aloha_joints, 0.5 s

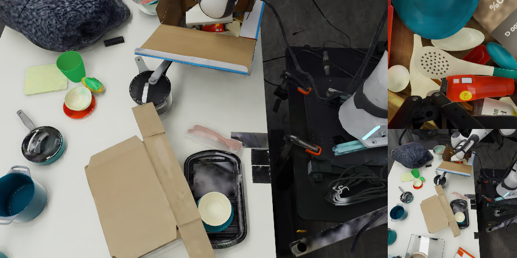R joints -18 25 -14 -125 -7 147 65, 449 -312 23, -12 -12 -99, 99 0 -12, 74. Camera 438 498 854, 6 -46 -89, -100 -7 -3
[-0.307, 0.433, -0.250, -2.187, -0.121, 2.569, 1.142, 0.83]

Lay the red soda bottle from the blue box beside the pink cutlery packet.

[-0.303, 0.360, -0.255, -2.199, -0.136, 2.513, 1.143, 0.63]
